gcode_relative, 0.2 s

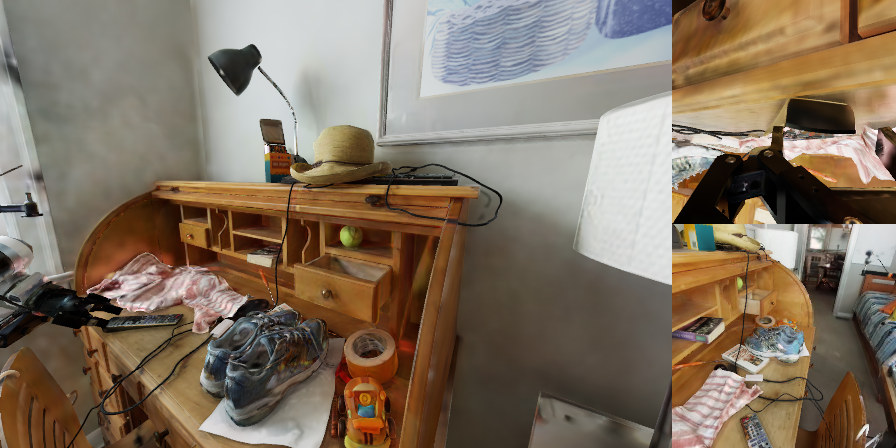R 402 307 29, 70 -48 -53, 53 85 -6, 70. Camera 316 -596 438, 77 60 -19, 62 -79 1

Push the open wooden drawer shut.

G91 G1 X-0.5 Y-0.1 Z-0.1 A0.0 B0.0 C0.0 S70.3
